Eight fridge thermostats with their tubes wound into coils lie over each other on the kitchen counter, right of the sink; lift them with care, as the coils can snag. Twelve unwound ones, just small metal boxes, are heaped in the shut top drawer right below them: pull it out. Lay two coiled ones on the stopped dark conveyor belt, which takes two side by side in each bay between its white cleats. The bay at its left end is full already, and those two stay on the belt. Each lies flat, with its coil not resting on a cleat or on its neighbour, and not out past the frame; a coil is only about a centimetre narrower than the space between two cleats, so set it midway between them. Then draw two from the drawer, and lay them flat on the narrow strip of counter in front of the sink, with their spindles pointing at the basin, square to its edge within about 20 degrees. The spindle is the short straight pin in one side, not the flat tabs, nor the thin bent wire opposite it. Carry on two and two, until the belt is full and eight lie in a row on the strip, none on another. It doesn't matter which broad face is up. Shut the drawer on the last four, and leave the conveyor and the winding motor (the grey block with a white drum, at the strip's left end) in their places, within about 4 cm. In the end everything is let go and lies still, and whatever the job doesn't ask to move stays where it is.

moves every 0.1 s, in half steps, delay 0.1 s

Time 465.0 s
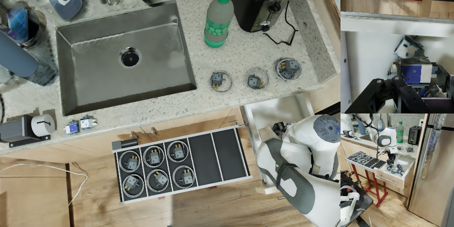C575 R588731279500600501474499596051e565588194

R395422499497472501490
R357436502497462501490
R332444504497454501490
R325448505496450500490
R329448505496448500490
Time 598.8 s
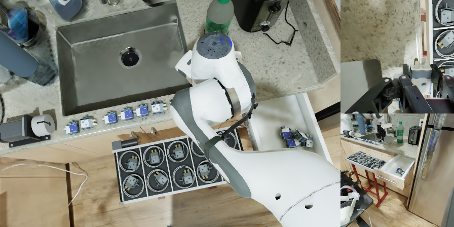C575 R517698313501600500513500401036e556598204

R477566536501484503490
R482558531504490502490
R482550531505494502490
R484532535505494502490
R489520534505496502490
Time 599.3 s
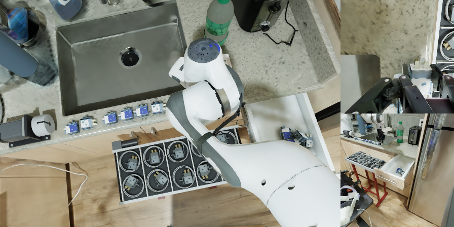C575 R514708313501600498519498402036e555603208

R494510537508496501490
R498508534508498501490
R499508532506498501490
R497508531506498501490
R497508527505498502490
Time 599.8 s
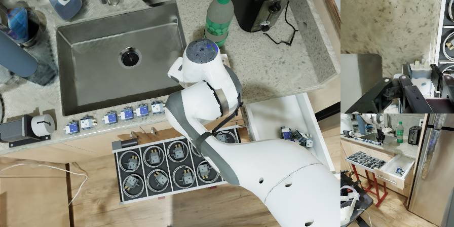C575 R514708314501600499519499402036e555605209

R497508521
R499506513
R499502506
hold
R499496497
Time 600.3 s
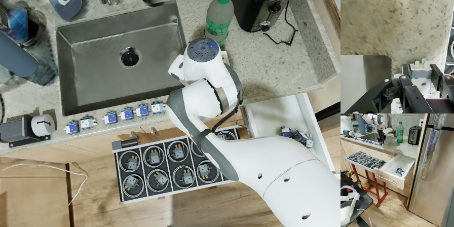C575 R514710317500600501520501402036e555607211

R500496496
R500498496
R502498496
R502498496
R502498496
R502498496
R502498496
R502498496
R502498496
R502498496
R502498496
R502498496
R502498496
R502500495
R501504492
R502508490498500499490
R502510490
R503508493
R504504495
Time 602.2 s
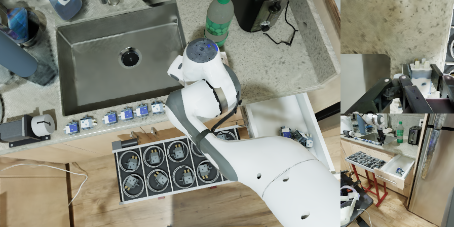C575 R513710317500600501521501402036e555607211

R503502497498500499516
R503502499498500499516
R503502499498500499516
R503502499498500499510
R503480499
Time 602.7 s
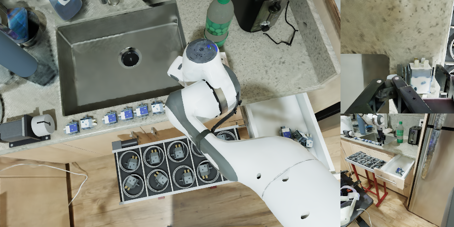C575 R513711316500600500521500402052e555606210

R503458499
R515432485500506500500
R526416472499512502500
R555436437498528504460
R578464404498542505460
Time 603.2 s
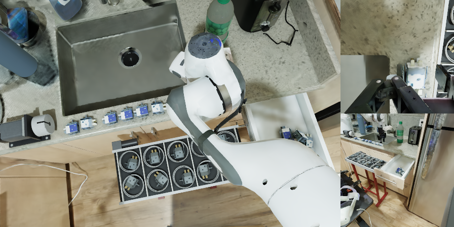C575 R518701315502600502517501401049e556600206

R600492374498554504460
R610506361500560504470
R615510352503562503480
R614508347503564503491
R615506350505564502500
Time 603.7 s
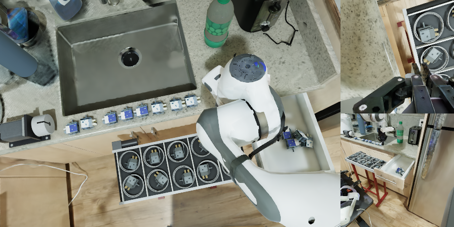C575 R540701295501600499483499401008e563585190

R615506352505564502500
R613508356506564501500
R612510357506566501500
R611514364506566501500
R610516367506564501500
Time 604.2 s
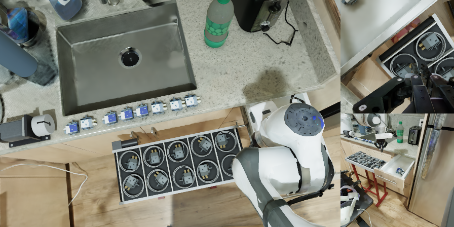C575 R561704271500600499451499413010e563574174

R610520372508564501500
R608522375508564501500
R609526378506564501500
R609528380506564501500
R609530384506564501500
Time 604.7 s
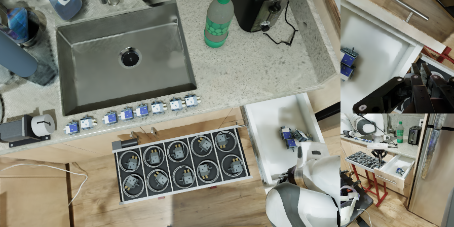C575 R587711244500600500419500441010e561569160

R608532386506564501500
R600544398506562501500
R592556412506562501500
R564580450506544501500
R539604482504526502500
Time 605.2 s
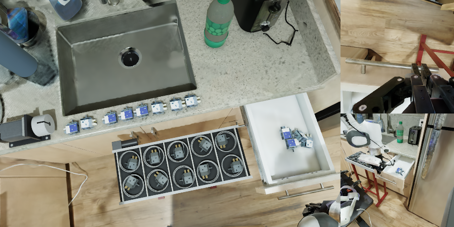C575 R607719223500600502403501474010e566570158

R515616515504514502500
R503622532502508501500
R503602537
R504582539
R506552536
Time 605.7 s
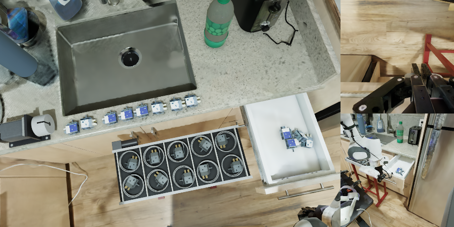C575 R607736222499600503402500479010e577575168

R508530532
R507514527
R506508525
R505506522
R503508517
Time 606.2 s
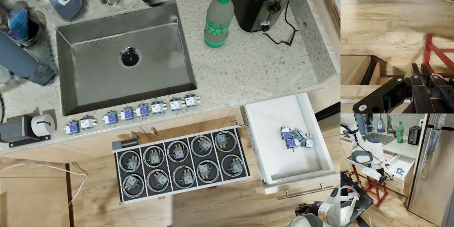C575 R608739224499600503402500479010e580578173

R501508512
R502506505
R501504503
hold
hold
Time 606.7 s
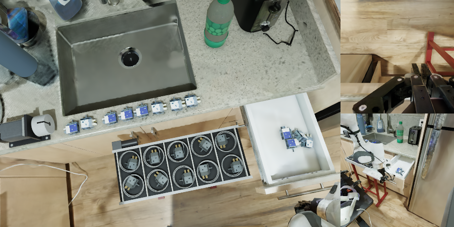C575 R608740226500600503402500480010e581579175

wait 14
R497498512
R492498527
R490498542502500501500
R489500550504500502500
R487504564505500504500
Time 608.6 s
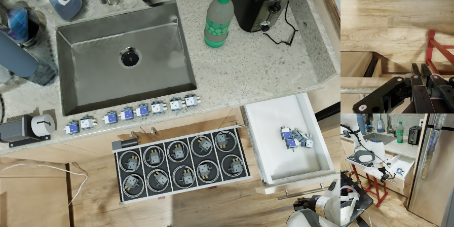C575 R607739231501600505402502479010e580580175

R484510576505500504500
R478510608508500506500
R471512643513500506500
R464512673517500506500
R461512691520500505500
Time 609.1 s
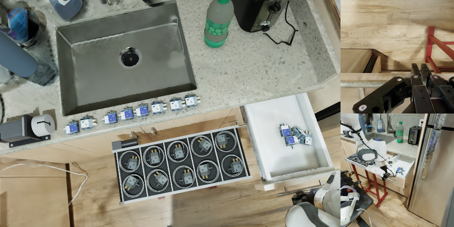C575 R606739237499600506402501480010e580581178

R459512699520500505500
R458512701522500505500
R458514701524500506500
R457514700527500508500
R457514698531502509500
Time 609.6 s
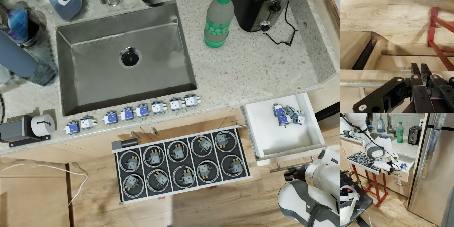C575 R601739259499599513402502479010e582587185

R457514698534502511500
R457514700537502510500
R457514700539502511500
R457512700538504513500
R457510700538504513500
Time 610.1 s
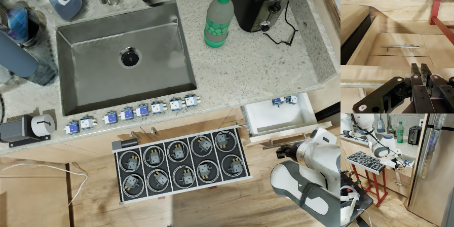C575 R597741281496596526403502478010e585595193

R456506697538504513500
R457502693538504513500
R461500680536504512500
R465498666534504511500
R470494645531504509500
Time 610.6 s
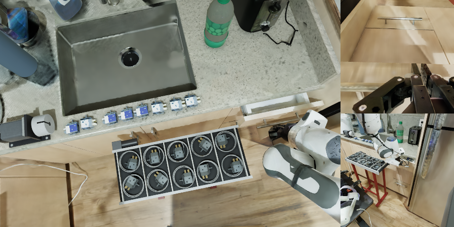C575 R592743301492592539402501478010e589605199

R473490628527504508500
R478486613521504507500
R479484605519502506500
R481480601517502506500
R481480601515502505500e487540529
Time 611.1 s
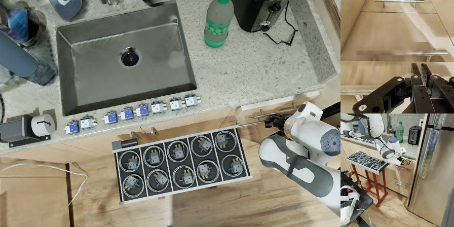C575 R590744310491589544402500479010e590611203

R480478598516502503500e484538530
R480476598514502502500
R480476598514500502500
R480474598514500502500
R480472598514502504500
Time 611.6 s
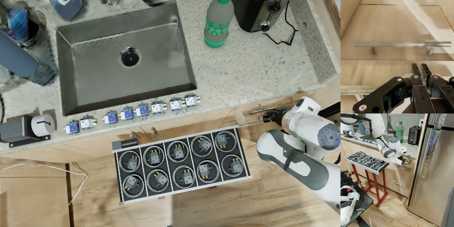C575 R589744316490589545402500479010e589613205

R480470598514502504500
R480470598514502504500
R479468600514502502500
R480466603516502503500
R477466610516504503500
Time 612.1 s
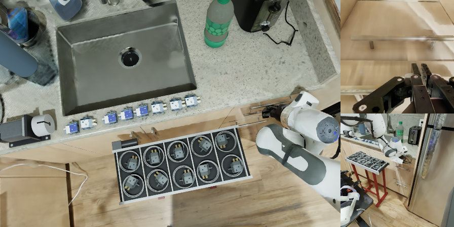C575 R589744319490589544402500478010e588615206

R477464615518504504500
R476462618518504504500
R500500500500500500500
hold
R499500497
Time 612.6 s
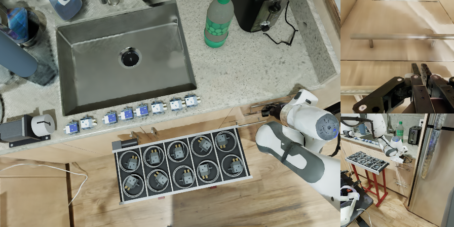C575 R588744320490590543402500478010e587615207

R501500498
R503498484
R506498468
R509468456500500500540
R513440447500500500540
R514410440499500502540
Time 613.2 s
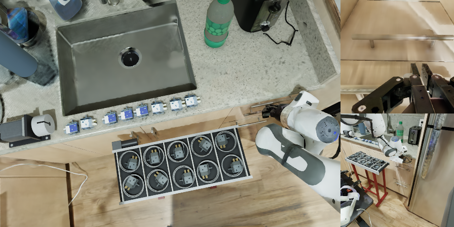C575 R589741318491589545402501478022e587611204

R512392433499498502540
R509398432497498501540
R504412432495498502540
R501440439493496501538
R499460449492498503528
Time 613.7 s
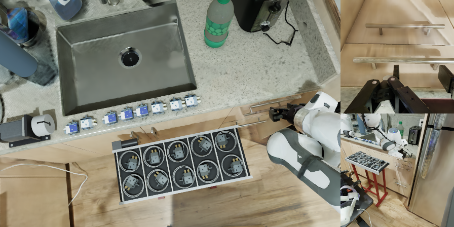C575 R592722311492588547402502479070e588599195

R497482462494498504519
R495496472494498504509
R495506478494498504500
R496508480496498505500
R498506484496500505500
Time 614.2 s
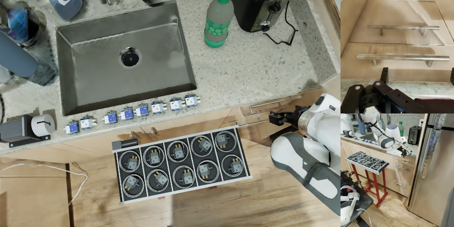C575 R592719308492589546402502478088e587594191

R498506486
R500504489
R499502493
R500498496
hold
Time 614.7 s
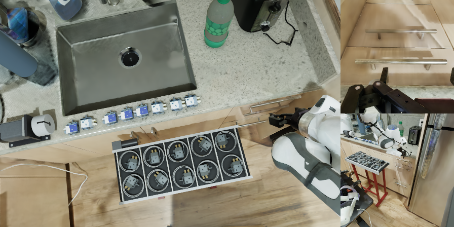C575 R591720306490589544402500478088e588594191

hold
hold
hold
hold
hold
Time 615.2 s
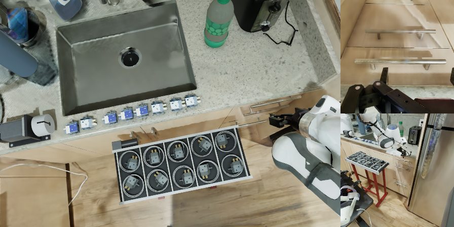C575 R591720306490589544402500478088e588594190

hold
hold
hold
hold
hold
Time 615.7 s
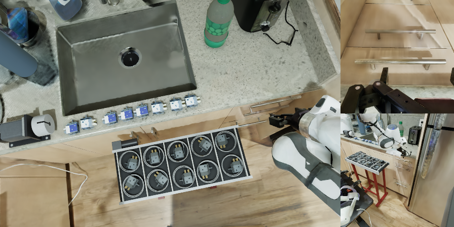C575 R591720306490589544402500478088e588594190

hold
hold
hold
hold
hold
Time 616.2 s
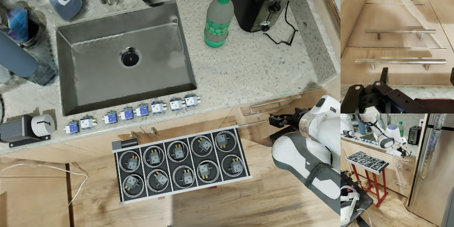C575 R591720306490589544402500478088e588594190

done
